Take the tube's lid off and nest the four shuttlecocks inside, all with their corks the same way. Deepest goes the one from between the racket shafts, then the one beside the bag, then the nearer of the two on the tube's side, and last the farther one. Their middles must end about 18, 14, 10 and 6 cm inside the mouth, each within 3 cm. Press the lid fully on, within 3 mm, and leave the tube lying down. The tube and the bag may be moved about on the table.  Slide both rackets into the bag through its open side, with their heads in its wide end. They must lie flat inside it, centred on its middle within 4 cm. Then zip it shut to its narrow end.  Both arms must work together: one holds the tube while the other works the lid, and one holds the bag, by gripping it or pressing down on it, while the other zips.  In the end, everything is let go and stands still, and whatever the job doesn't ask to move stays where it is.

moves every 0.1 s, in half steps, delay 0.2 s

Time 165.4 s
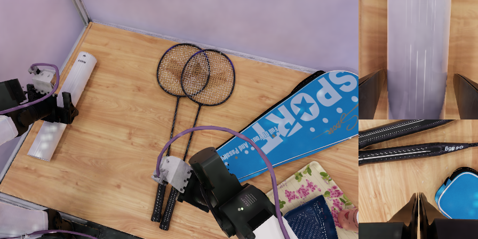C568 R509655264457588521548502588000 L399671332520569570596500473086

R652500514454568475500 L572422427495500497500
R658518519456568474500 L607474404488500495500
R655516526461568477500 L619504393486494495500
R649510533468566479500 L616514389486488495500
R645506534470568481500 L609512395491484498500
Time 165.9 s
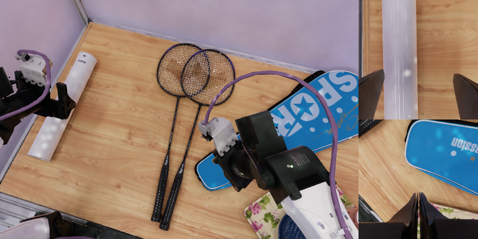C568 R535652275475595518581510558000 L418656321525566571594501466086

R645506534473568482500 L603508403494480500500
R643506535475568482500 L597510406494478500500
R643506533477570483500 L592512410494476500500
R642506531479570483500 L586514409494472502500
R643508525481572484500 L583514412495470503500
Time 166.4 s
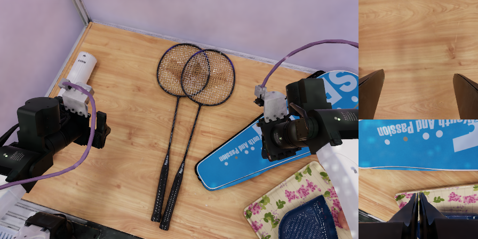C568 R559653289489598518597507524000 L443656304529566569592500461086

R643510518483572484500 L579512415497468503500
R638516505488562487500 L573510423499464504500
R631518497493550487500 L575502431503462503500
R626522486497540490500 L580494442509464502500
R625522488504534491500 L581492448512464499500
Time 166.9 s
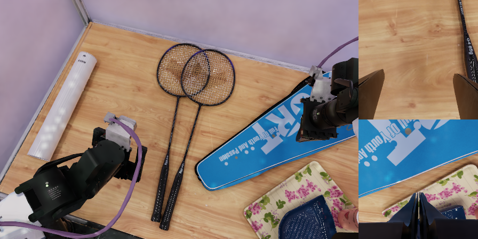C568 R587655298503599517598500482000 L470660281527571565592501460086

R627526494510532489500 L566508458512466497500
R629534495510530489500 L553522465514468496500
R628542491510528491500 L543538474514472496500
R628544491510528491500 L545544476514476496500
R628546491508526492500 L531522492514480496500
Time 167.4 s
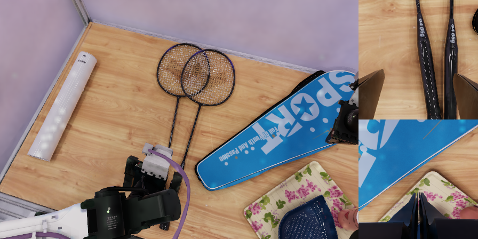C568 R608657299510597523594498465000 L485667269522571567594503467086

R627544494510526491500 L519496510514482492500
R627544496510526491500 L508472523516484490500
R628536498512526491500 L503466526516486492500
R593520500511518493500 L500470523515488494500
R558506501509510494500 L500470523513490495500
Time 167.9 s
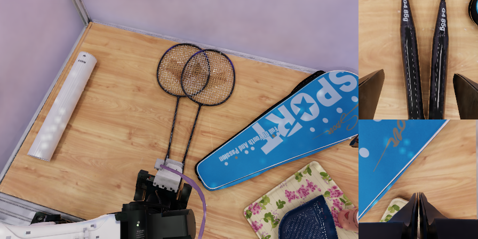C568 R631666299518595527586498450000 L489673265519570569596503471086

R523496500505504497500 L497476519512492497500
R508494500 L493482514508494500500
R506496498 L492490508505496503500
R505496497 L493494504
R503496495 L494496502
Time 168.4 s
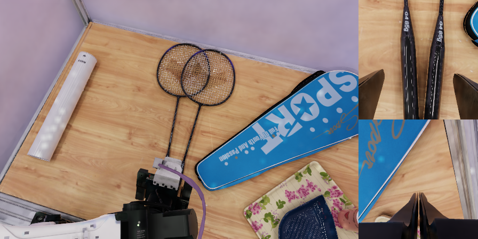C568 R639667299522593529584498446000 L490670268518566573597502475086

R503496495 L494500500
R501496496 L497502497
R499496496 L499500498
R499496496
R499498496
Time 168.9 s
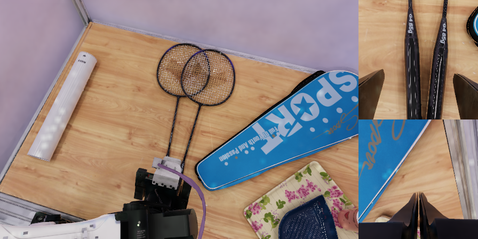C568 R639667299522593530584498446000 L489670268516566574597503475086

R499498496
R499498498
R499498496
R499496498
R499496498
R500494500
R500494500
R500508500 L504510493
R500522500 L510518489500498500500
R500534500 L513528486500496500500
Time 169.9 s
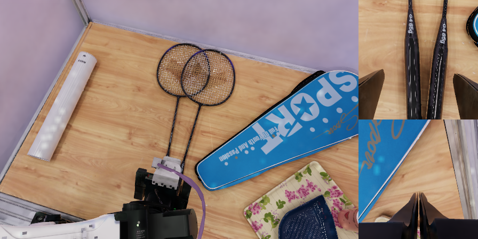C568 R638668299521593529584498446000 L489669268516566574597503476086

R503538503 L514536484500494500500
R506536507 L513544488
R506534509 L513546493
R504536509 L510548499
R504536509 L506552500
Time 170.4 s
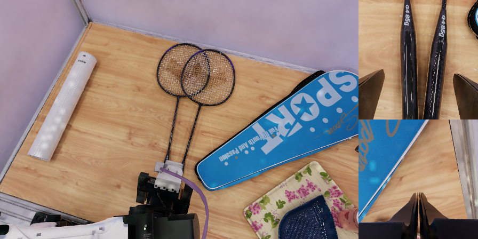C568 R638675298521594528584498446000 L490674266515567573597503477086

R505526511 L500546500
R504520514 L494546500
R500518515 L496542499
R495520514 L494544500
R494524510498498501500 L492544500
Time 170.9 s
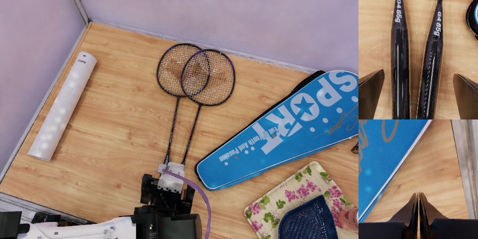C568 R638679298522593530584498446000 L492679266516566573597501478086

R490526511 L490536501
R487530514 L490528501
R484532517497496503500 L490524501
R483534515497496503500 L487524499
R487534512497496503500 L485524500503498505500
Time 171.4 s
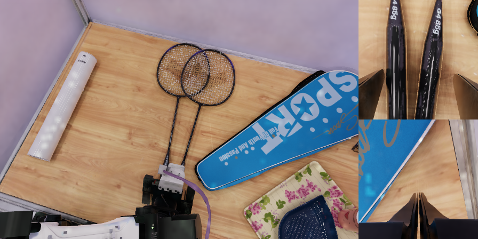C568 R639678299523592531584498446000 L493681266517566573597500478086

R488534509 L485520500502498506500
R489534507495498503500 L492510502
R489534505495498503500 L499502502
R489534505495498503500
R489534505495498503500
